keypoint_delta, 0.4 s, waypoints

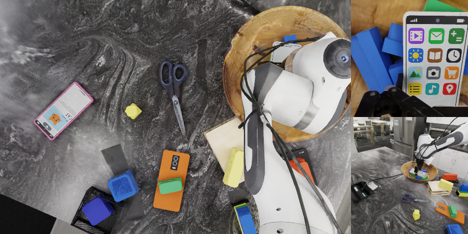R 288 924 109, 0 100 4, -99 0 14, 88. Camera 972, 0 100 -1, 100 0 0

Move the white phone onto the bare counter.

R499500500510496498510504500
